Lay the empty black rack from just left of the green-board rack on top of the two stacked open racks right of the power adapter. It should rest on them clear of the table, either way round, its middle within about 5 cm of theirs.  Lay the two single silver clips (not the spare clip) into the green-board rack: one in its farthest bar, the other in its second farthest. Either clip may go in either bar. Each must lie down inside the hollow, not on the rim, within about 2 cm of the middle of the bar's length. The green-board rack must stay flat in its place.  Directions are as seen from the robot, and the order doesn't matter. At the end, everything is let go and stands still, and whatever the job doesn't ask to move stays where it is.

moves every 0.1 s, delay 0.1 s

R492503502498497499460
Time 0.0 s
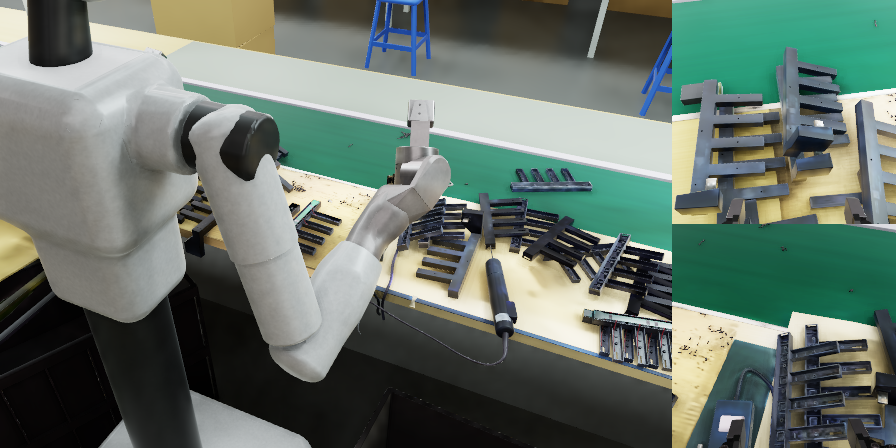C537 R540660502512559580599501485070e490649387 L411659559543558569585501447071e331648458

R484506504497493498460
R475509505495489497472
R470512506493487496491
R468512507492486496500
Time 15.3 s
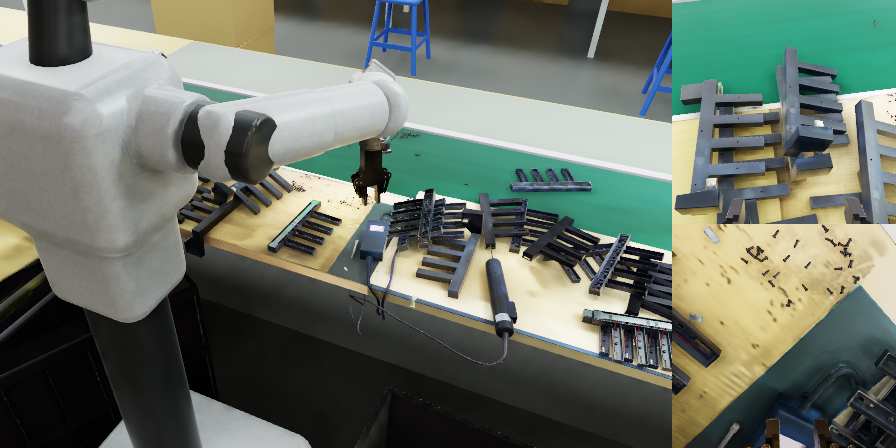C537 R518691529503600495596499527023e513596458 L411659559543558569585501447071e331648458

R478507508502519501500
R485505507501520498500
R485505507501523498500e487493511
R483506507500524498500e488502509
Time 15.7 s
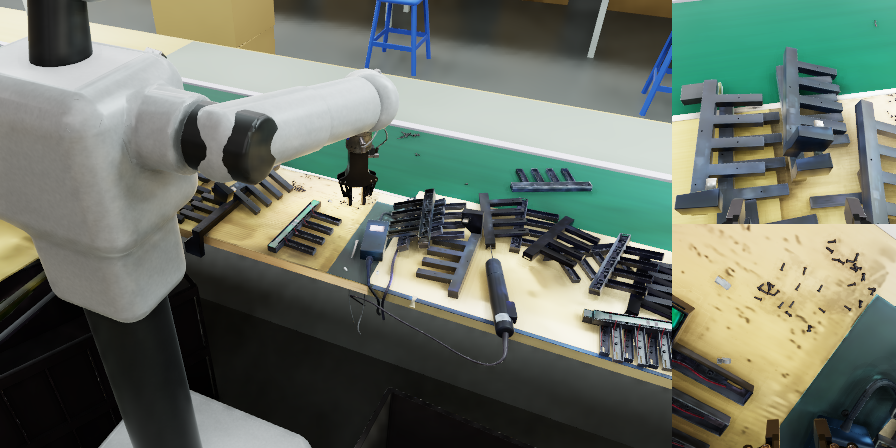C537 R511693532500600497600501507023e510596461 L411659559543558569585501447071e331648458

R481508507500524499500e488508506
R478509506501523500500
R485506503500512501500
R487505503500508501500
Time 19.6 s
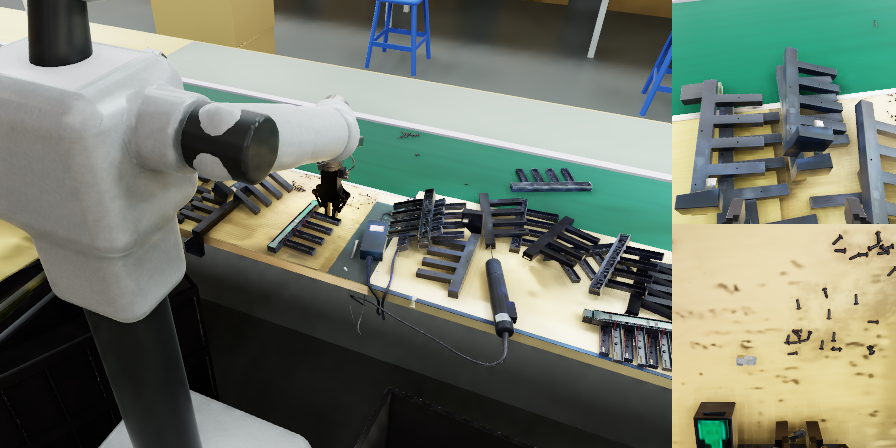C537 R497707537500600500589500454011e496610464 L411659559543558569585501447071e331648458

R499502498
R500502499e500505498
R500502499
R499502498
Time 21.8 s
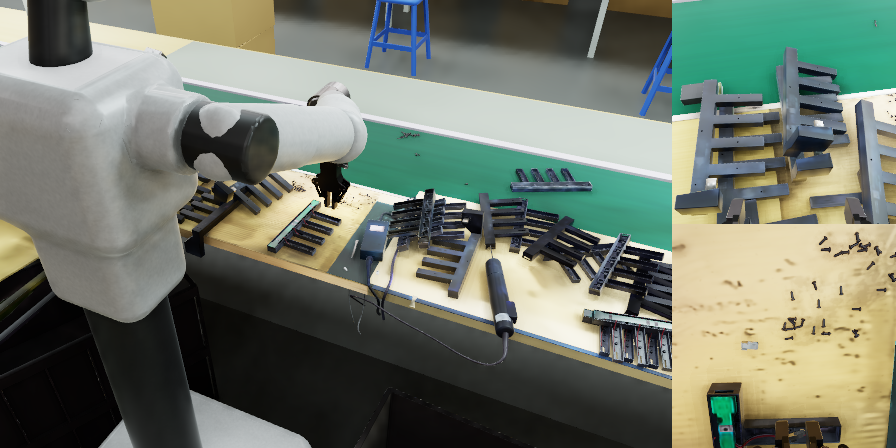C537 R497700537500600499586499450011e499610462 L411659559543558569585501447071e331648458

R500499493500516500490
R499501493500518500490e504517488
R499502493501518500490e503519487
R496505495501512502490
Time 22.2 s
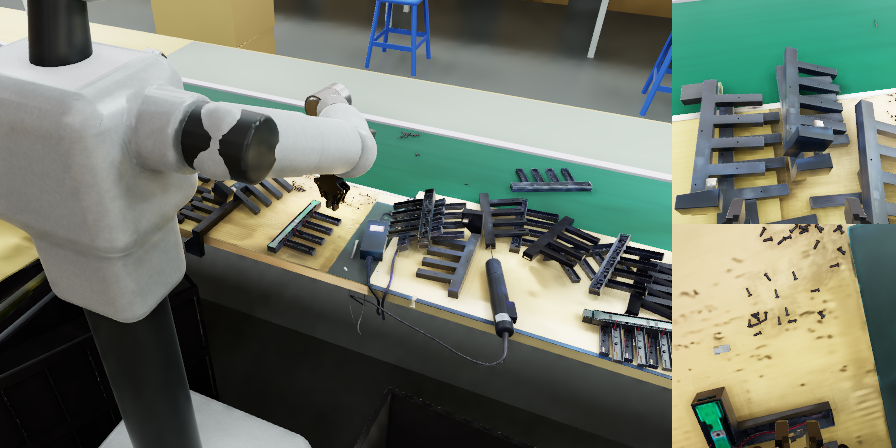C537 R497699534501600500572499430011e502614458 L411659559543558569585501447071e331648458

R500506497500505501490
R501505498500503500490
R501503499
R501502501
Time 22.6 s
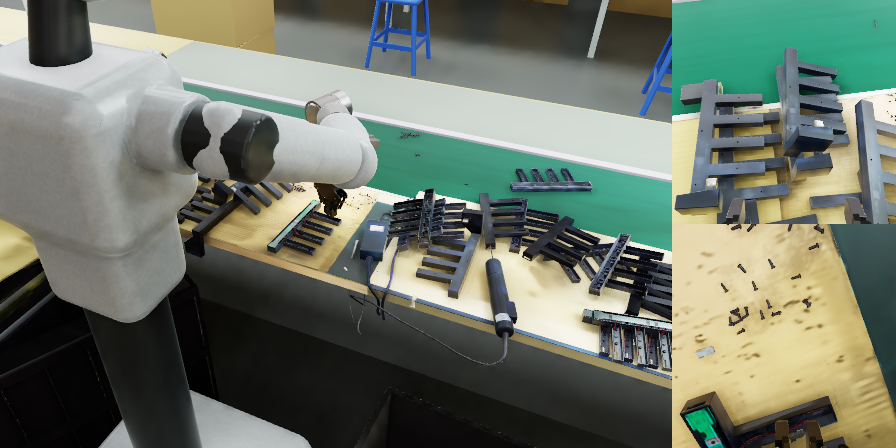C537 R497702532500600499566500424011e502617456 L411659559543558569585501447071e331648458

R502503502
R501503501e494506500
Re495506499
R498500501
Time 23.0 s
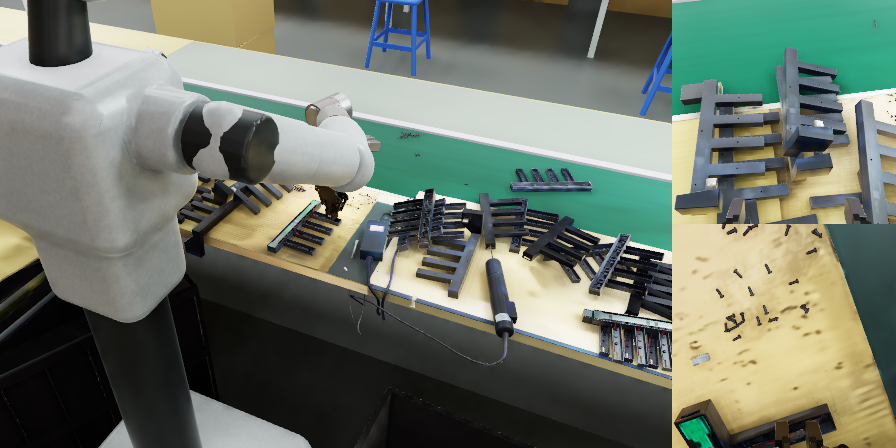C537 R497704533501600500566499424011e501618456 L411659559543558569585501447071e331648458

hold
R501498502
R501498502
R501498501
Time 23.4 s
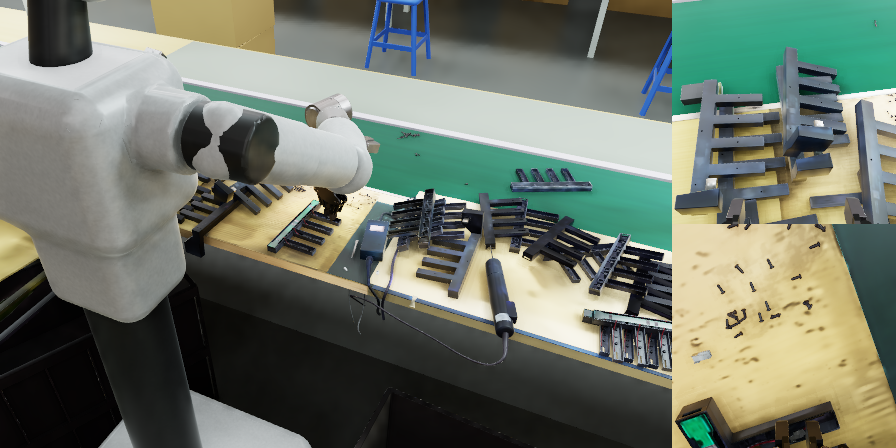C537 R497704533500600500565500424011e501619456 L411659559543558569585501447071e331648458

hold
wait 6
R500500500500501500514
R500500500500501500512
R500500500500500500509
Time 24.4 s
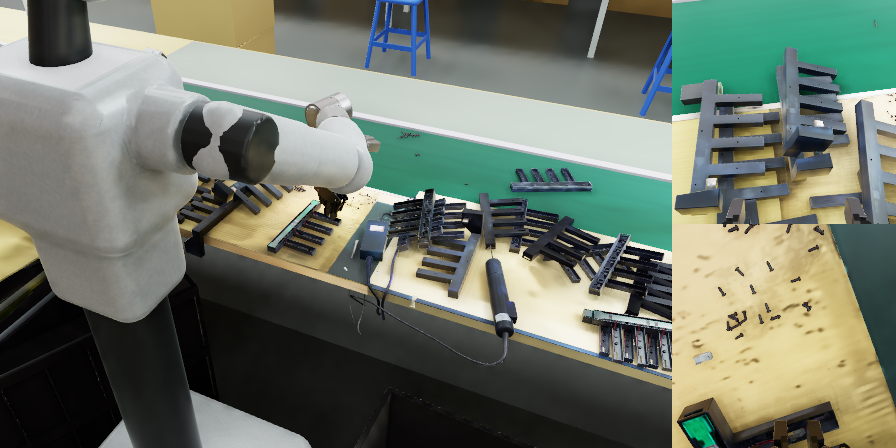C537 R497703533500600500565500424021e501619456 L411659559543558569585501447071e331648458

R499501500
hold
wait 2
R500491500
R500481500
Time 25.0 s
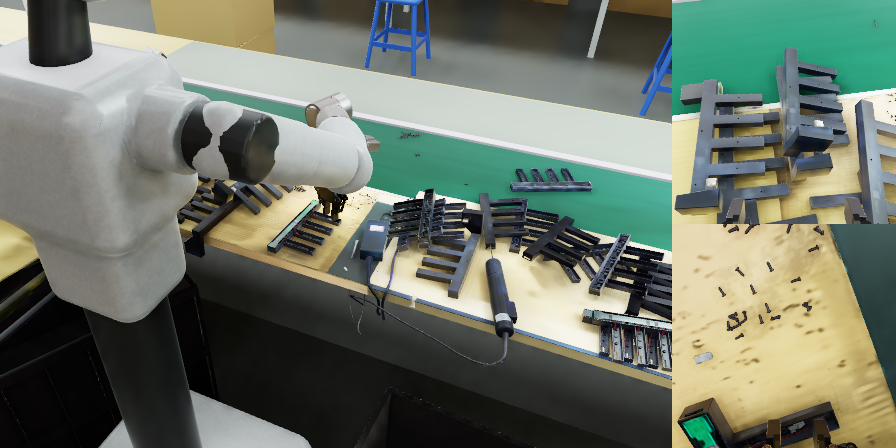C537 R497703533500600499565499424022e502618456 L411659559543558569585501447071e331648458

R502479498501496500500
R504483495501493500500
R507490490500487500500
R510493488500482499500
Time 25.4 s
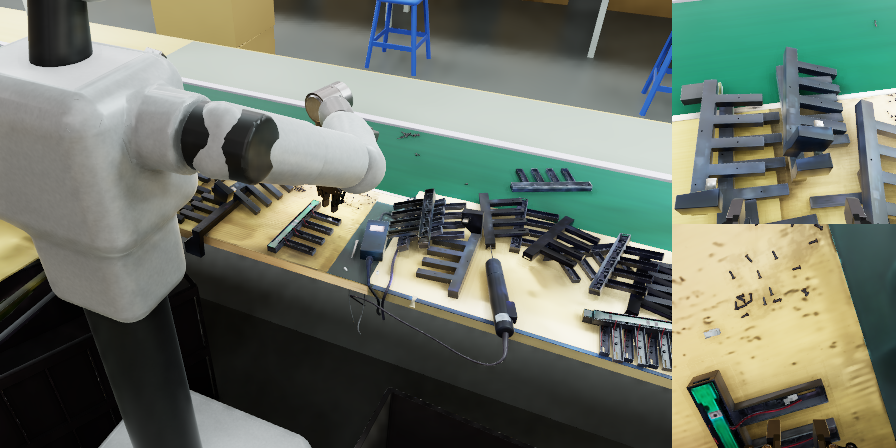C537 R498696530500600500573500432022e507617453 L411659559543558569585501447071e331648458

R509495487500481500500
R508496486500481500500
R509497486500482500500
R509497486500482500500
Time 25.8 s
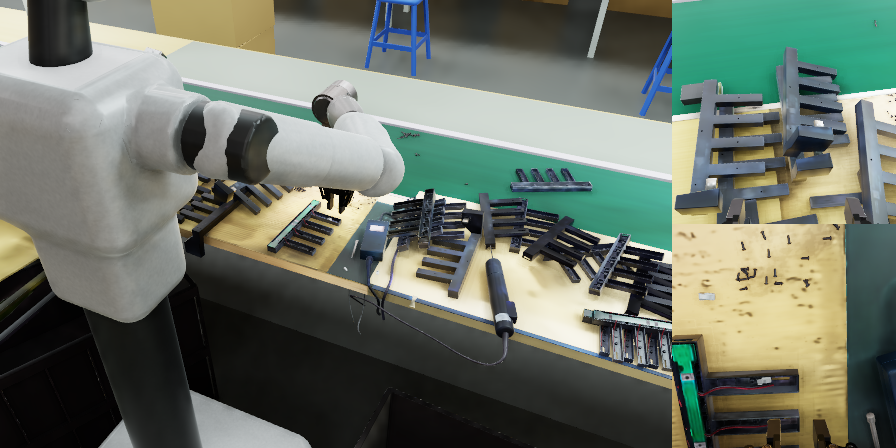C537 R500694526500600500588500452022e513615449 L411659559543558569585501447071e331648458

R509497485500482499500e519485490
R508497485500482499500e519482490
R513496485500481498500
R511496486500481499500
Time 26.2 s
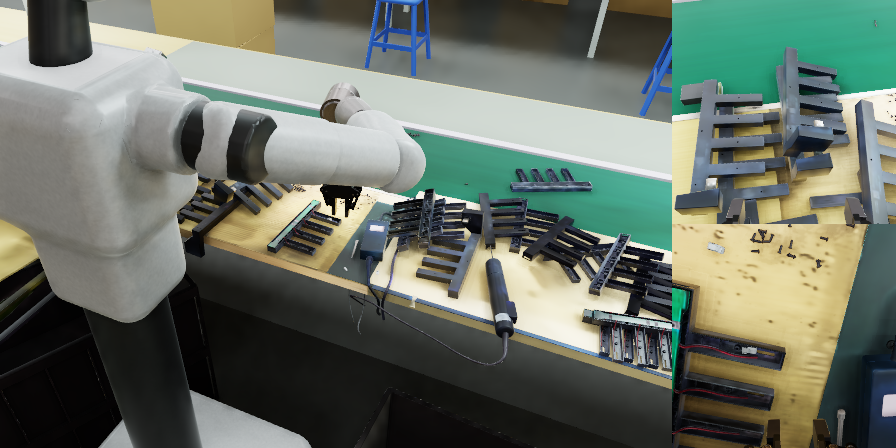C537 R504693519500600500598500482022e521609444 L411659559543558569585501447071e331648458

R508497485500482500500
R513496485500481498500
R515496486500481498500e513463498
R512496485499481498500e510472496
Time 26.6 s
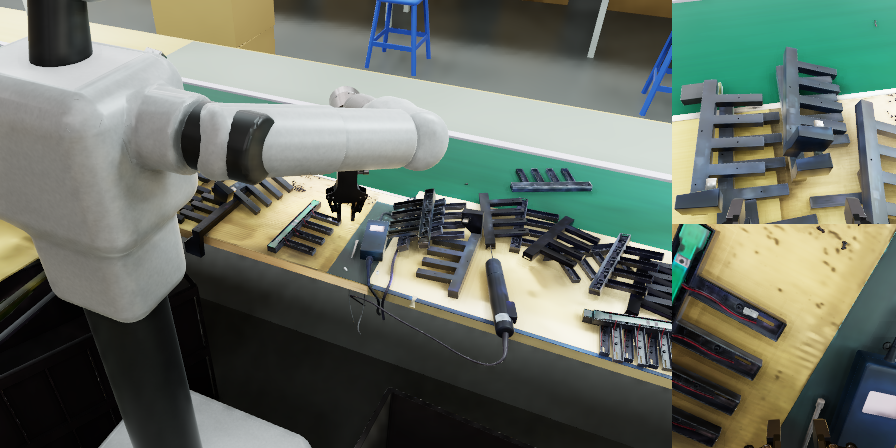C537 R506693513498600500599502510022e527599442 L411659559543558569585501447071e331648458

R513496485500481498500
R509497485500482500500
R509499485499482500500
R510499486500481499500e504470499
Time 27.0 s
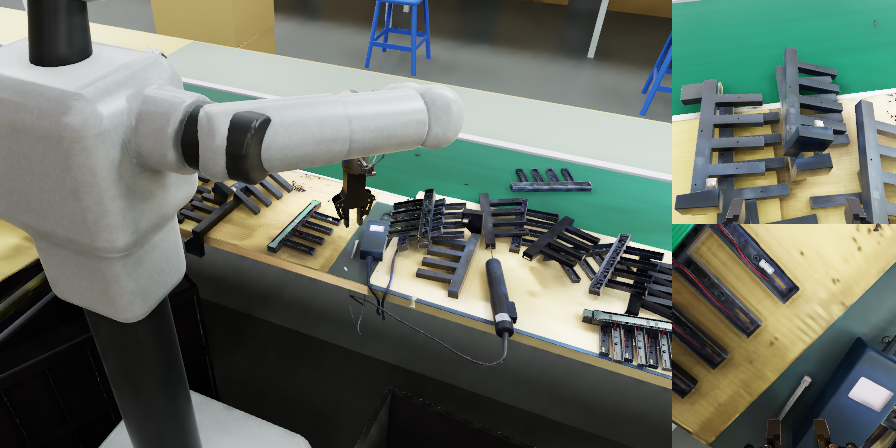C537 R510692508499600500593501538022e530589439 L411659559543558569585501447071e331648458

R510499485500482499500e503471498
R513498484500482498500
R511499486500482499500
R509500485499481500500
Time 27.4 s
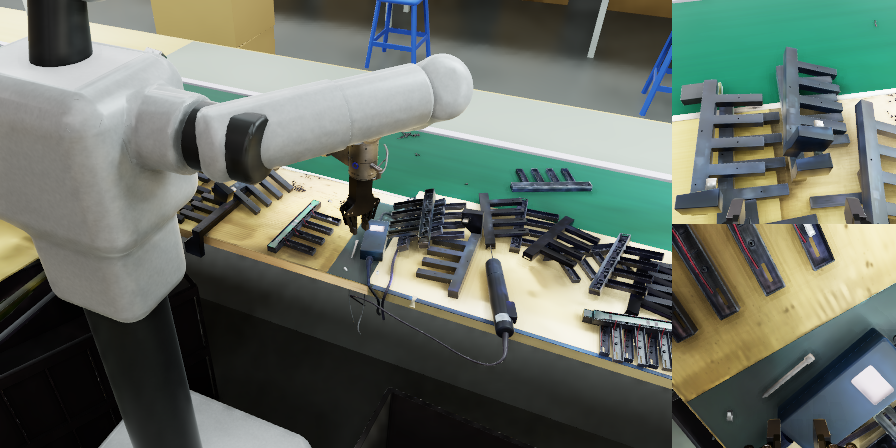C537 R513692503500600500581500559022e531581438 L411659559543558569585501447071e331648458

R509501485500481500500
R509502484500482499500
R509502484500482499500e507502484
R508502485500482500500e509506482
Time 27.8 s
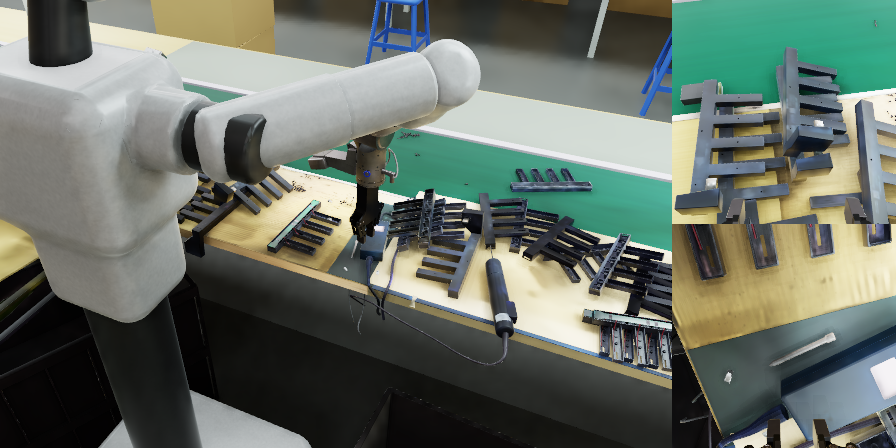C537 R517692497501600500561499580022e533577435 L411659559543558569585501447071e331648458

R505503485500483501500
R506503485499482501500
R505501490499490500500
R505500492500492500500e506509485
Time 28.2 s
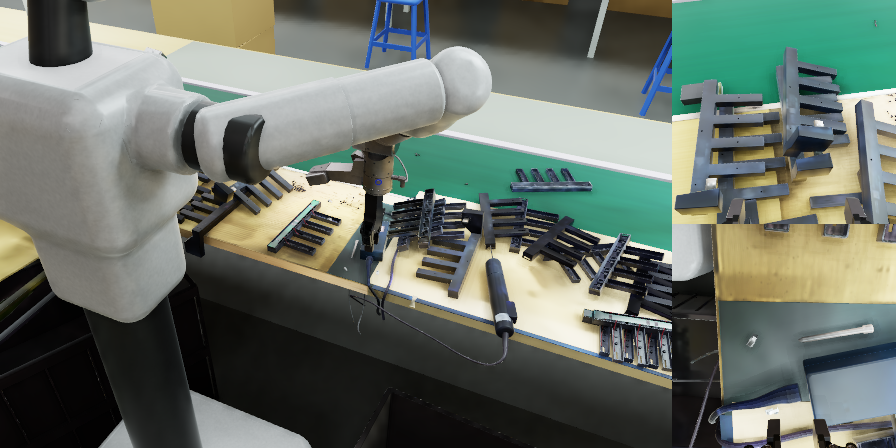C537 R519694492500600500539500592022e535577430 L411659559543558569585501447071e331648458

R504501491500488500500e507512482
R502503490500490501500
R500502494500494501500
R502501495500495500500
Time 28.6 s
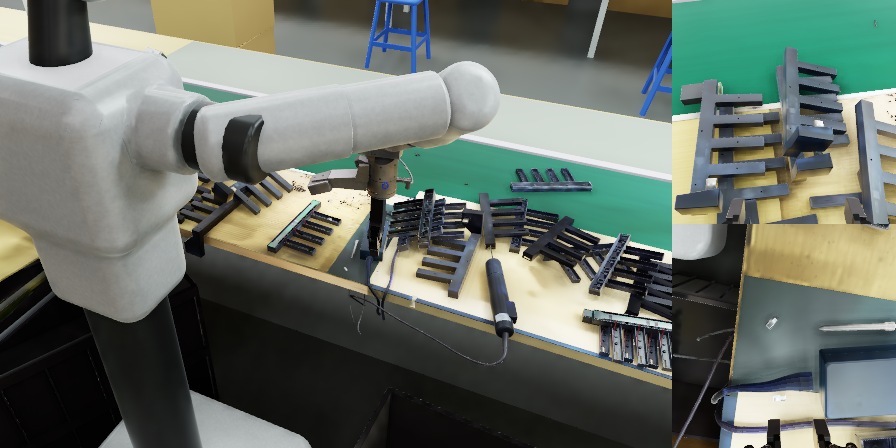C537 R521694488500600500524500597022e537580425 L411659559543558569585501447071e331648458

R503501494500493500500e503506490
R503501493500492500500e503508488
R502502493500493501500
R501501494500494501500
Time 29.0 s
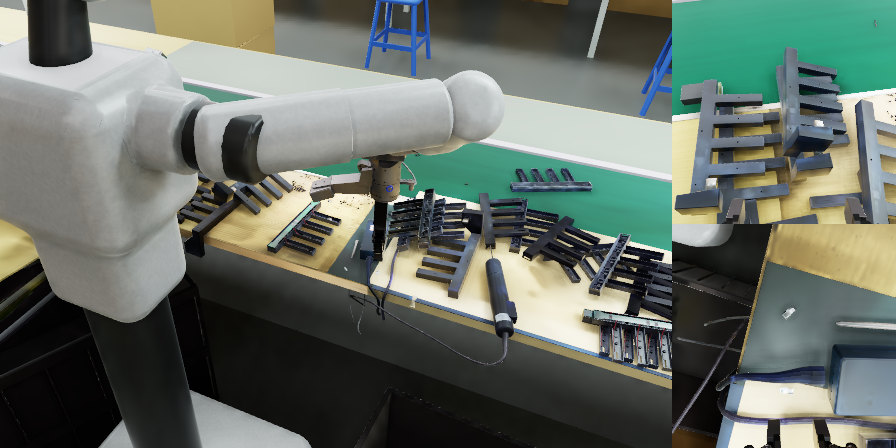C537 R523694487501600500515500599022e538581422 L411659559543558569585501447071e331648458

R501501496
hold
hold
hold
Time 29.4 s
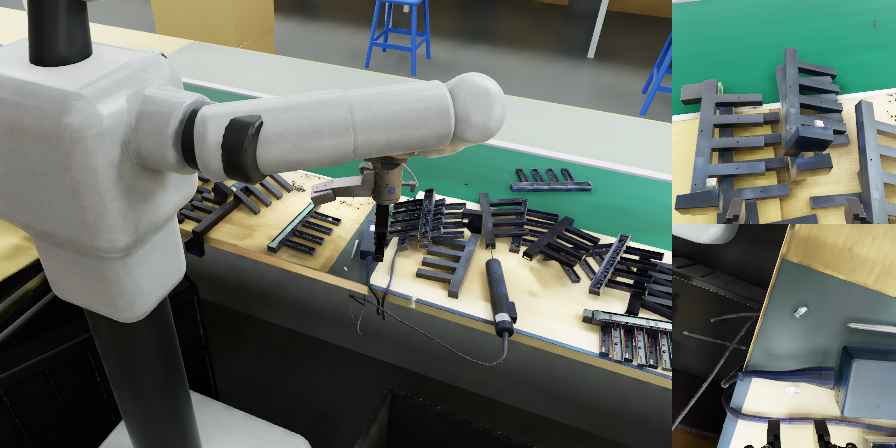C537 R523695485500600500511500599022e538582421 L411659559543558569585501447071e331648458

R501506500
R501513501
R502517500
R501517500
R500511500e499511501
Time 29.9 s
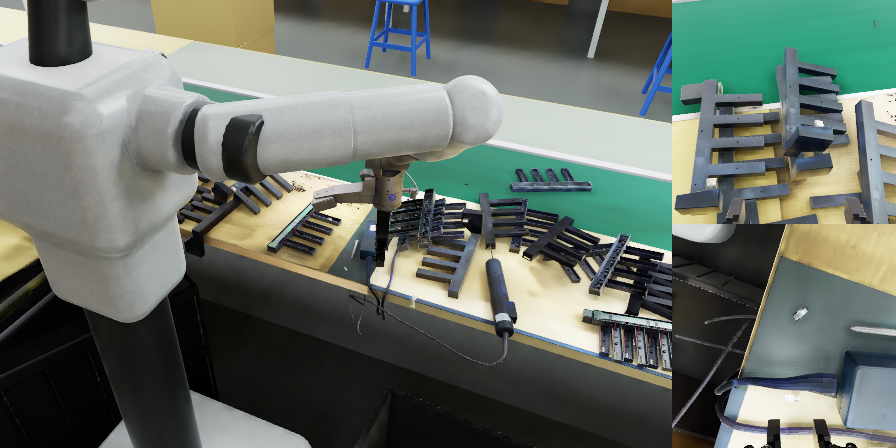C537 R524699486500600501511499599022e538583423 L411659559543558569585501447071e331648458

R499508499e500511499
R500508500
R501510499
R500509501
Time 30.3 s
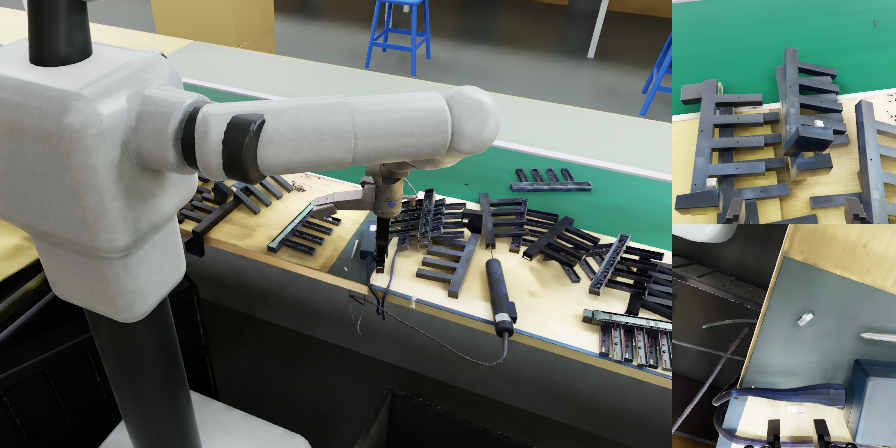C537 R524703485500600500511500599022e538587423 L411659559543558569585501447071e331648458

R499506501
R499505501
R499506502
R499506501
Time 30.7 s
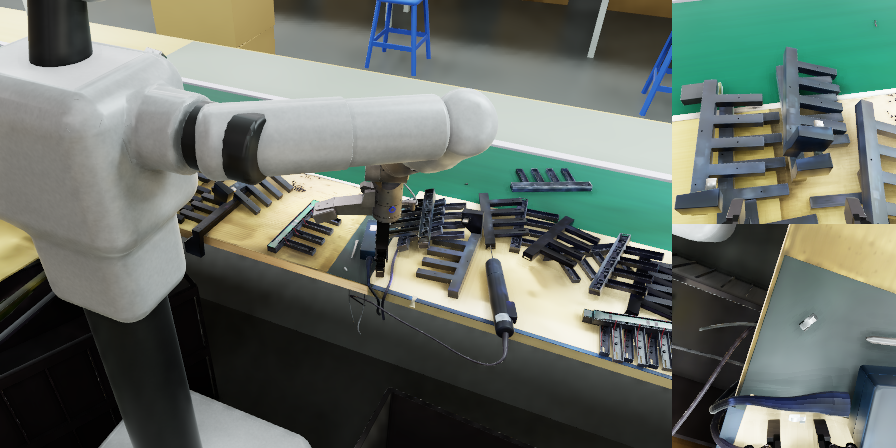C537 R524705485500600500511500599022e537588424 L411659559543558569585501447071e331648458

R499505501500500500493
R499504501500500500493
R499503500500500500488
R499503498499500500489
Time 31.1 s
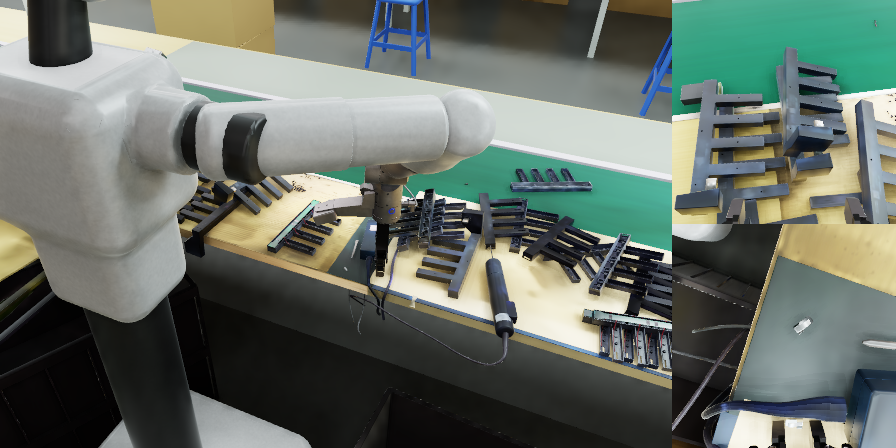C537 R524707486500600501511499599011e537588425 L411659559543558569585501447071e331648458

R499502498499500500492
R499502499499500500493
R499502499500500500495
R500502499500500500495
